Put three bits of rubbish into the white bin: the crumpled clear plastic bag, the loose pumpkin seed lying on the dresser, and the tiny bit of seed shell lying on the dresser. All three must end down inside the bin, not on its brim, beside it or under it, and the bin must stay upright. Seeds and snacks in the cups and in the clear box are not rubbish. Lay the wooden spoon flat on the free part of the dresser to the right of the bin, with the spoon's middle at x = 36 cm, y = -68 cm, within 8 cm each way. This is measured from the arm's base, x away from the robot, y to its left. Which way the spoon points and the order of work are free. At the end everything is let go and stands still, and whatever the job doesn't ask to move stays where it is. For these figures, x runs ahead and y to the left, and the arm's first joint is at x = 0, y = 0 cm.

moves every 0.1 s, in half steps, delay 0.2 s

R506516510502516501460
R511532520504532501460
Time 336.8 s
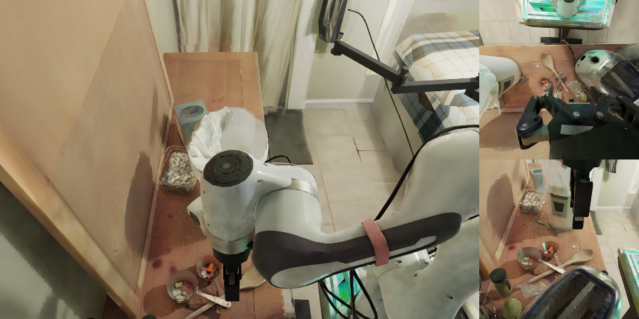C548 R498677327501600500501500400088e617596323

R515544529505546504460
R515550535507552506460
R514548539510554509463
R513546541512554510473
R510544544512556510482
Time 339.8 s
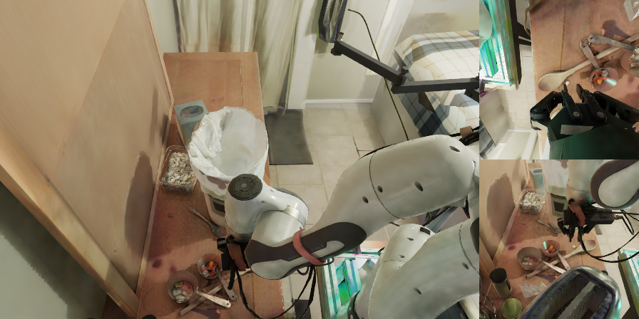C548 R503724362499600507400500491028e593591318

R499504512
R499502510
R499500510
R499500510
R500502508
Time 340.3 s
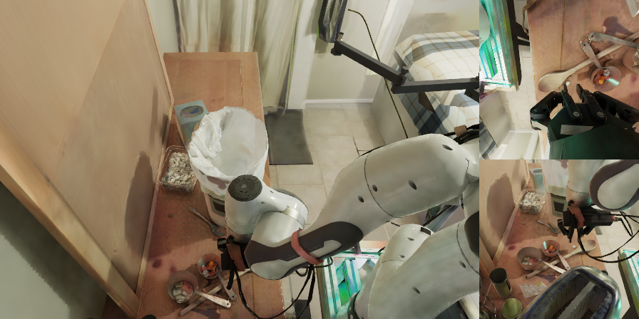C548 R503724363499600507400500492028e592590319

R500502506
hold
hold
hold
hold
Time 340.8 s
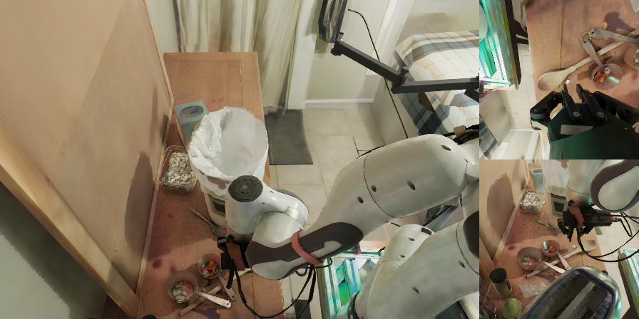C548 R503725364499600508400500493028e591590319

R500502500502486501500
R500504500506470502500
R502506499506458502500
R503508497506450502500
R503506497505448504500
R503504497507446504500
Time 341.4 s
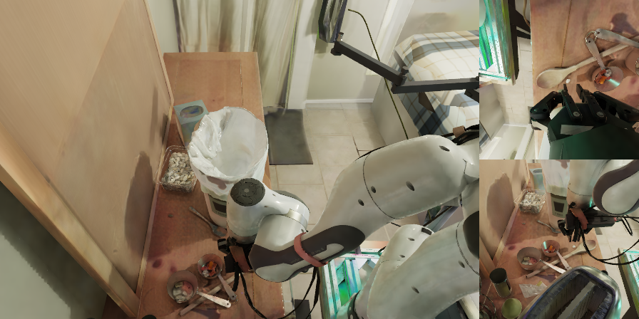C548 R503726364497599511402500478028e592590319

R505502497507446504500
R505502497507446504500
R505500497507444506500
R507498498507444506500
R507498498507444504500
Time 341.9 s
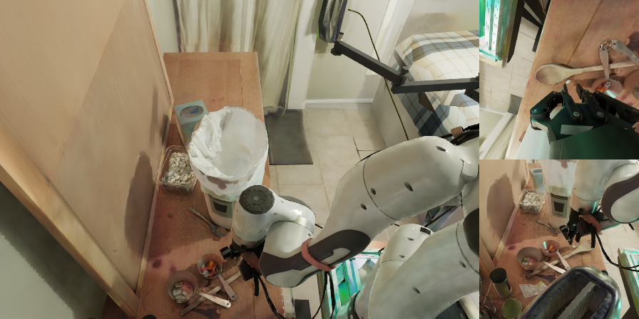C548 R503728364491599514414500449028e592590320

R507496498507446504500
R505494497505460504500
R505492497503474503500
R505490497501486502500
R503488497501492502500
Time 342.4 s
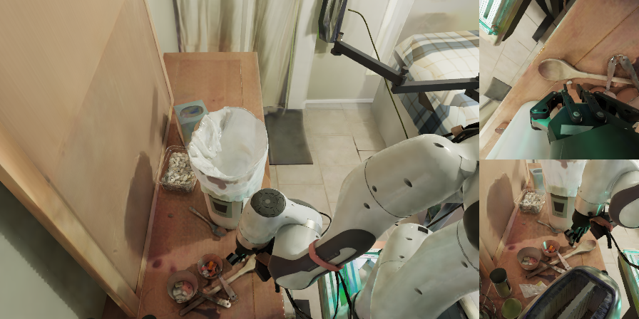C548 R503729364486598515430501428028e593590321

R502488499501494502500
R502488499499494502500
R504490499
R504492499
R504496499
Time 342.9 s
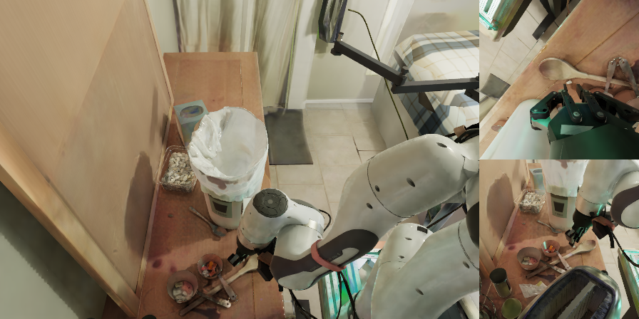C548 R503728364484598515433500426028e594590321

hold
hold
hold
hold
hold
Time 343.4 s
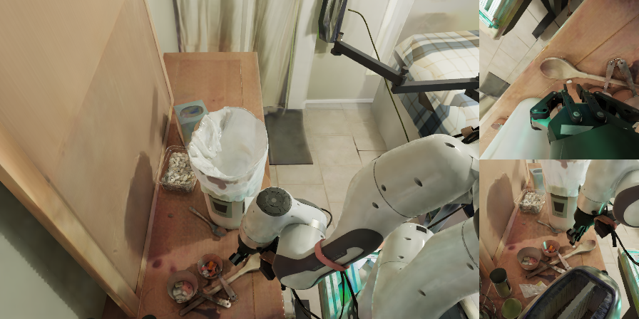C548 R504728364483598515434500425028e596591321

hold
hold
hold
hold
hold
R496506501
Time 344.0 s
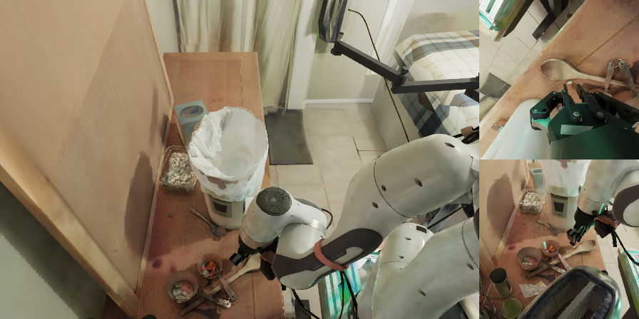C548 R504728364484598514433500426028e596591321

R493510502
R493514504
R492520506
R490524507
R487522509
R487524511
R486526513
R486524513
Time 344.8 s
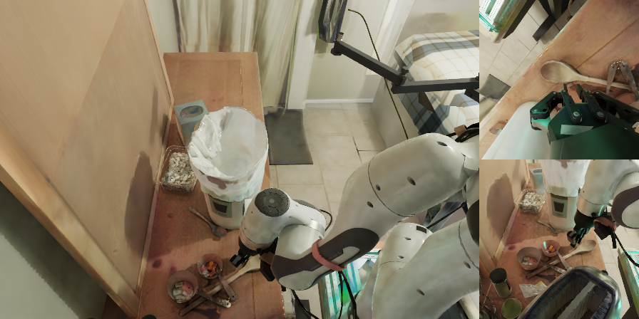C548 R505730364486598513433500425028e594590322

R486524513
R487520511
R489520509
R489518509
R489516509
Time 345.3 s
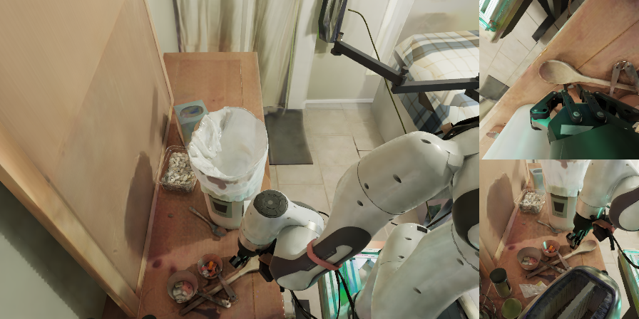C548 R504733364486598512433500426028e590590324

R490516507
R488516507
R488518507
R488518507
R488516505
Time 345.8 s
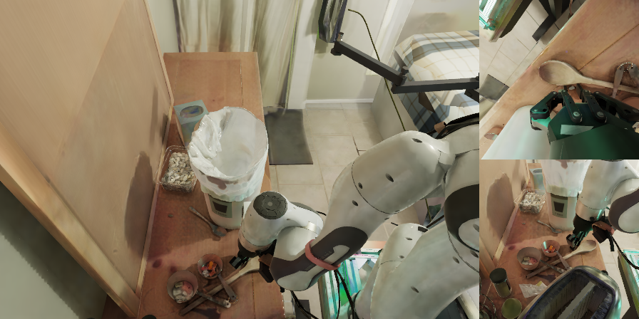C548 R504734365486598513434500425028e588590325

R491516504
R500500500500500500500
hold
hold
hold
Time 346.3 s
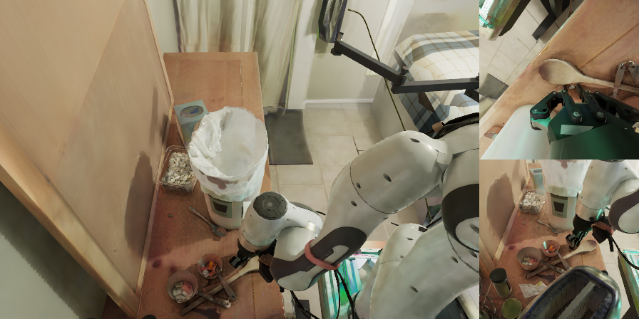C548 R504734365485598513434500425028e587590325

R500500500500500500472
R500500500500500500472
R500500500500500500476
R500502500500500500485
R500500500500500500489
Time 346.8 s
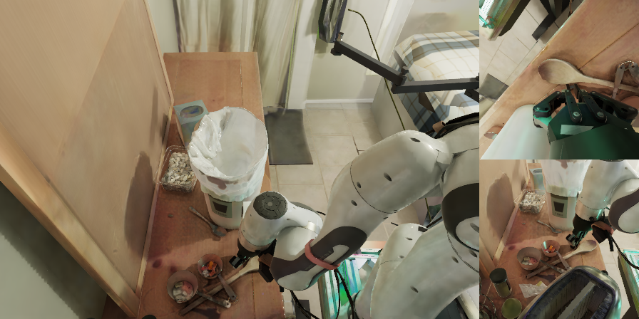C548 R504734365485598513434500425012e588590325

R500500500500500500489
R500500500500500500489
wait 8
R501482498
R501464498502500501490
R498428491506498500490
R494398484510496501490
R491366473515496500490
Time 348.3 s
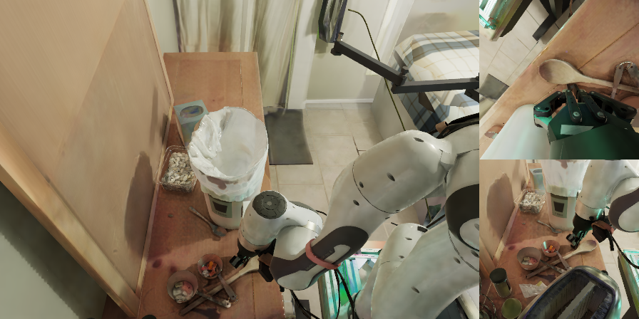C548 R504732365486598513434501425012e593591323

R488344463519494499490
R487334457523494500490
R486332454525496501490
R485334458525496499490
R484338460523496498490
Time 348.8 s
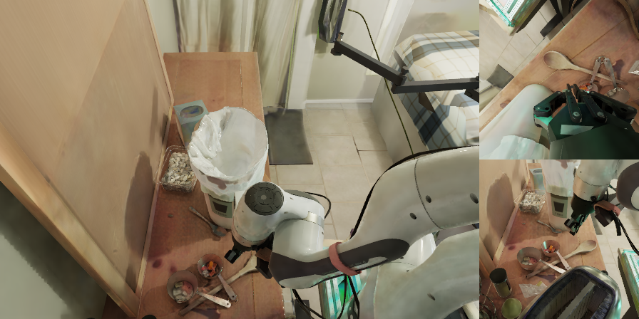C548 R501707360488596524440512421012e611595313

R482340468522494496490
R480342476521492493490
R479342488519488491490
R477342502518484488490
R478346527513480485490
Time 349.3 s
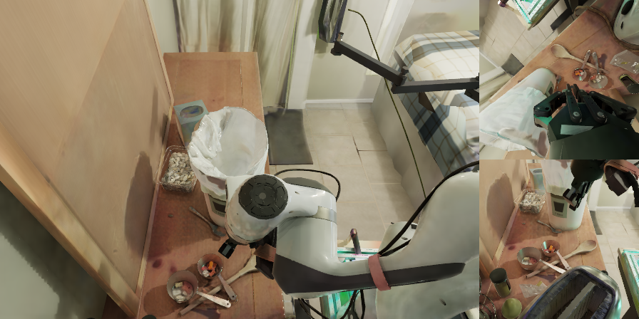C548 R499677353489593535444524421012e624600308

R478350548507476483490
R481368582497472480490
R481386609489470480490
R481420619485472481490
R479444617482476482490
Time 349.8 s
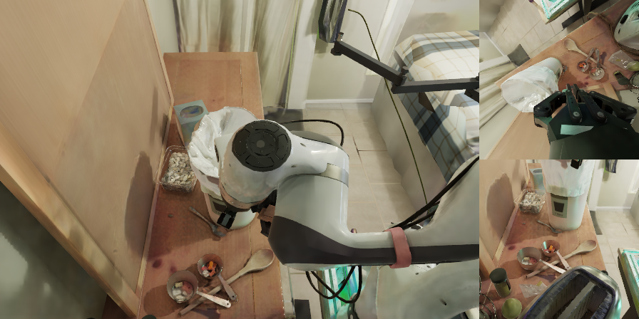C548 R499650361490593536459529414012e622599310

R480462607482478484490
R479476575487484488490
R478480571484484489490
R480482571482482491490
R483482582477480492490
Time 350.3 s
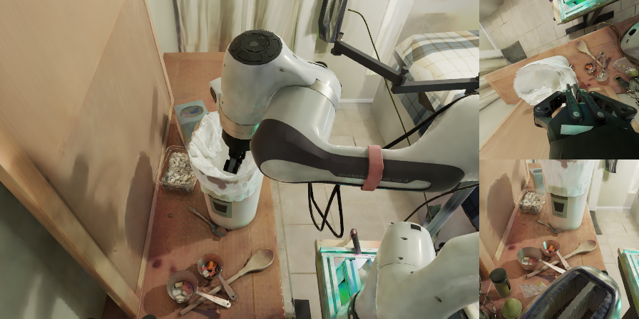C548 R500642380494596526472523407012e614595317

R480484569481484495490
R479488573481484495490
R478490577481484495490
R479490588479482494490
R479492575483486495490
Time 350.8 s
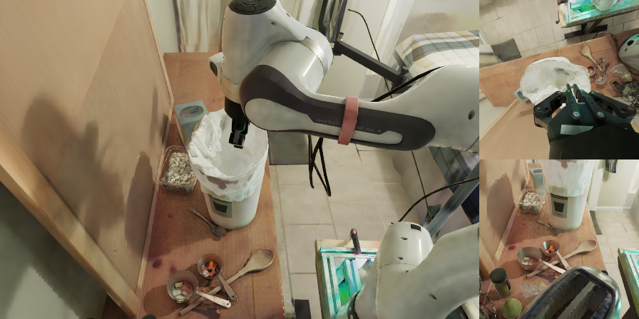C548 R502639393496599514482513402012e606592323

R476508576485484494490
R476524576485482494490
R477536581485480494490
R478558564489486495490
R477576545493492496490
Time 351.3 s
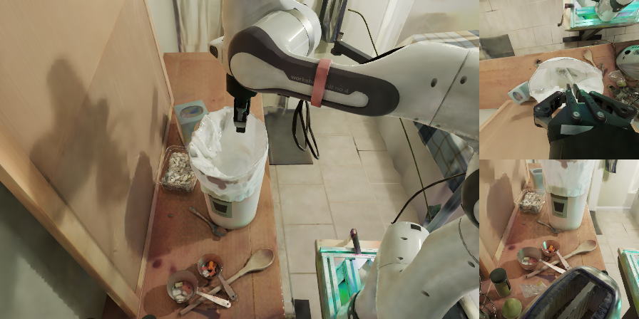C548 R502641406498600504493504400012e596591329

R474590524496496499490
R473574515
R476582510
R479588509500498506490
R481596509500498506490
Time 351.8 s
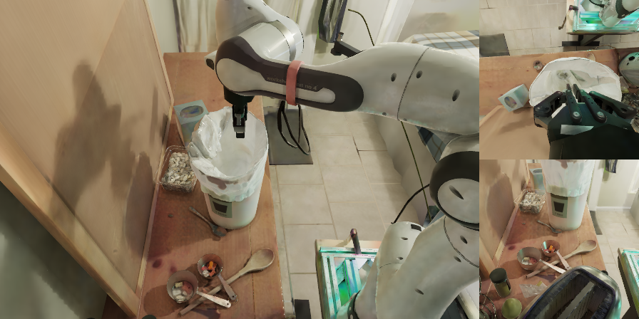C548 R502654411503600500496500400012e590591333

R483586508500500506490
R483578508502500507490
R483568508502500509490
R483562508502500509490
R483554508502500509490
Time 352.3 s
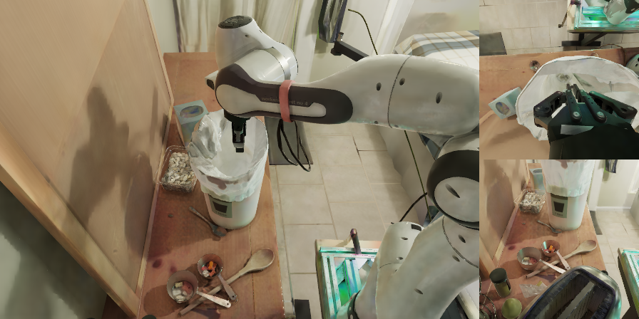C548 R502667411504600499497499400012e590591333

R483548508502500507490
R483542508502500507490
R483536510502500507490
R483534510502500507490
R483534510502500507490
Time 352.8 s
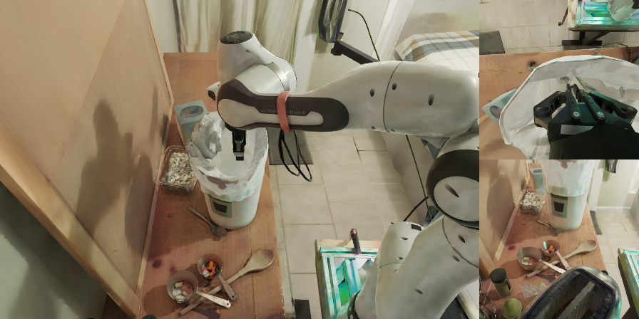C548 R502674411503600499497499400012e589591333

R483534510502500507490
R485530510502500507490
R485524510502500507490
R484518512502500507490
R484514512502500507490
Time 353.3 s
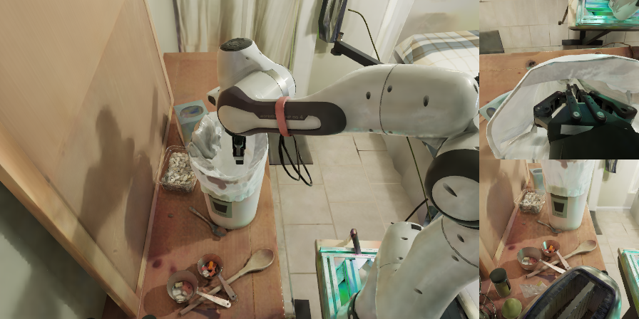C548 R502677411503600499497499400012e589591333

R482514512502500507490
R485512508
R491510504
R494504500
hold
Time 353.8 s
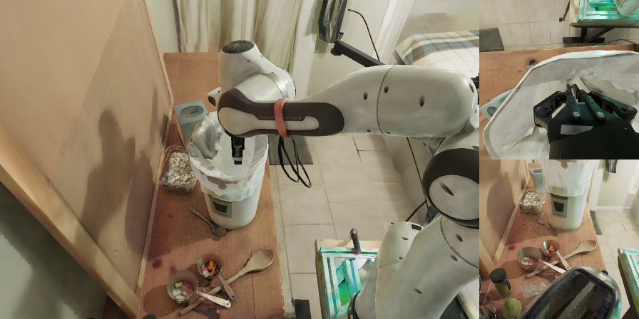C548 R500679412500600500497500400012e588591333

hold
hold
hold
hold
R502498501500502500540
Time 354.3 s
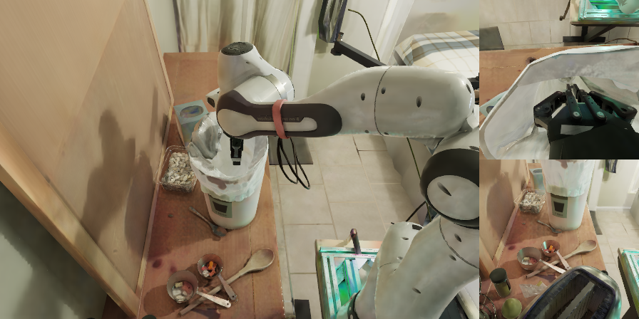C548 R499679412500600500497500400012e588591333

R502498501500502500540
R500498500500500500540
R501498498500500500540
R501498498500500500540
R501498498500500500540
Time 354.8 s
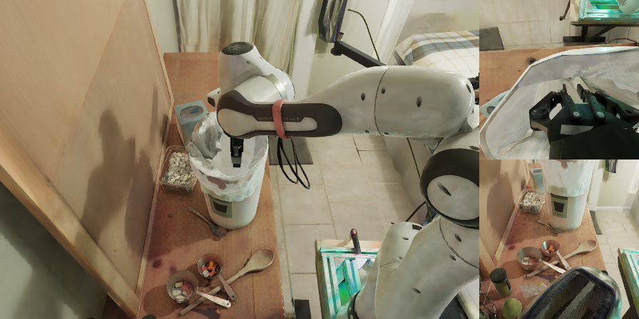C548 R500679412500600500497500400041e588591333

R501498498500500500535
R501498498500500500526
R501498498500500500517
R501498498500500500508
hold
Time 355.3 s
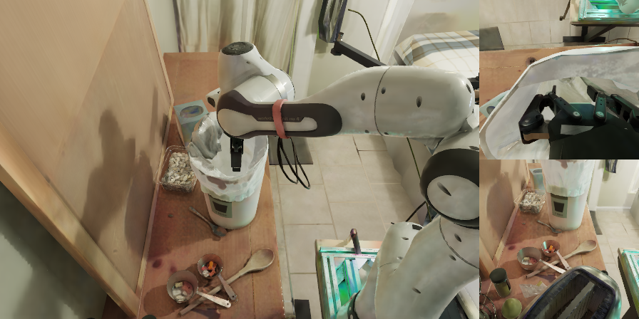C548 R500679412500600500497500400085e588591333

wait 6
R501454498
R501410498
R501368498
R502342501
R501338498
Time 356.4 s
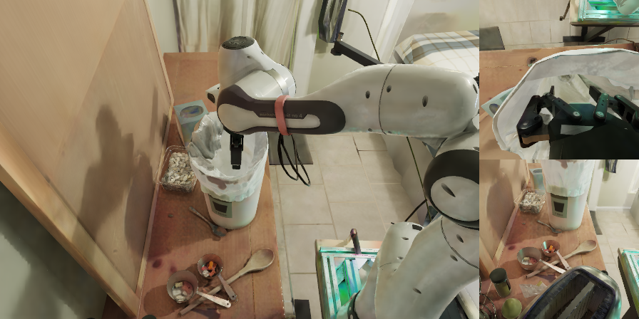C548 R499671412499600500498500400085e589591333

R499342498499500498500
R485382471497488495500
R473418449495476495500
R468452437494470492500
R466472428494466492500
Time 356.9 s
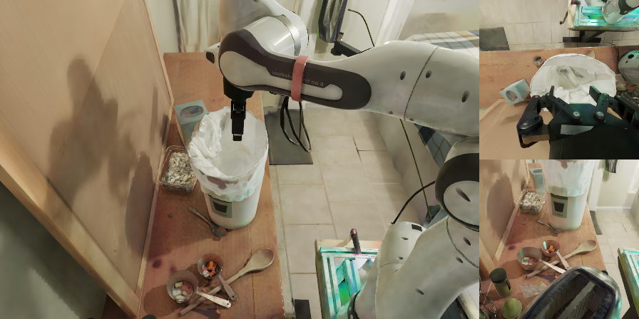C548 R499644408498600500502500400085e591591331

R468482422491462493500
R474486432493466496500
R475490428493464496500
R474492424493462496500
R478492429493466496500
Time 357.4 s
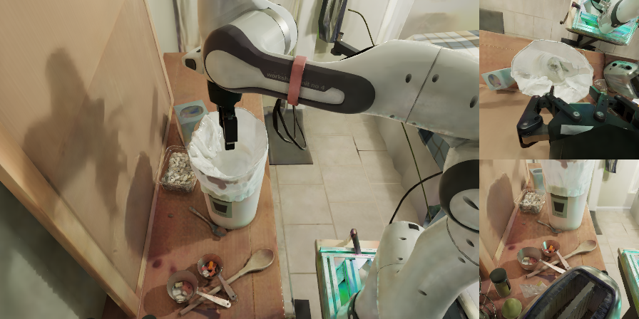C548 R493641394501600497523497403085e591590331

R476498424492464498500
R477504421492462498500
R480508430492466498500
R481520426492464498500
R482532424492464498500
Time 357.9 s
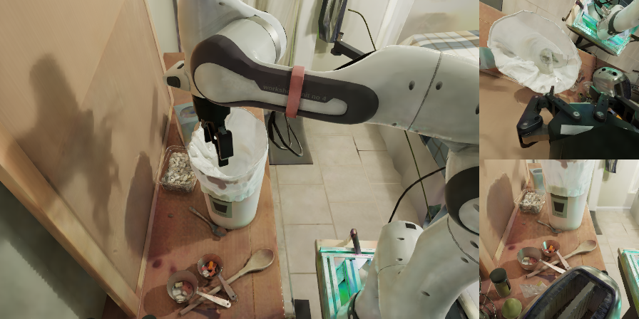C548 R487640379503600494544494410085e590590330

R485538427492466498500
R487550428492464500500
R486560432491462502500
R487560442491464504500
R487568444491464504500
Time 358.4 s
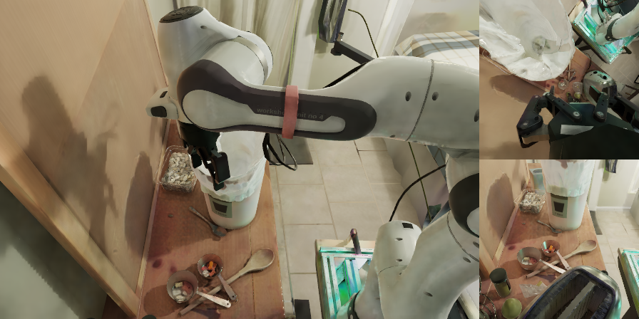C548 R484646365506599490562488422085e590590329

R487572444490462506500
R489566451492466506500
R489570449492466506500
R488572447492464506500
R490566454492466506500
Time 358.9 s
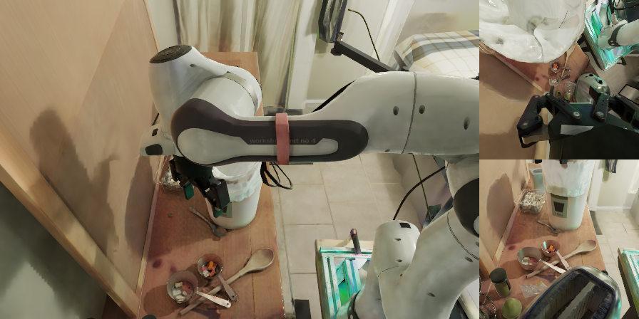C548 R482658355509599487577485439085e590590329

R489570451490464507500
R488574449490464507500
R488568455490468507500
R486572452490466506500
R483576449490464507500
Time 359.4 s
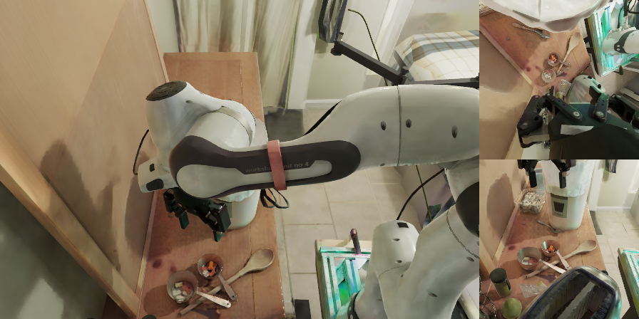C548 R481670345510598483589484458085e590590329

R482570455492466506500
R480576453490466506500
R481580451490464507500
R479576457490466507500
R482580455490466507500
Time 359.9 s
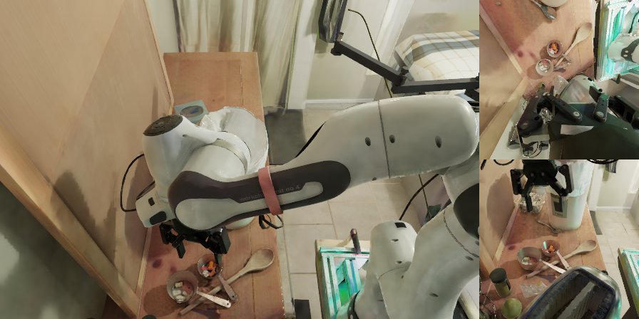C548 R480682335511597479596484479085e587590329

R480582453490464507500
R482576455490468507500
R482580453490466507500
R480584453490466507500
R482582455490468507500
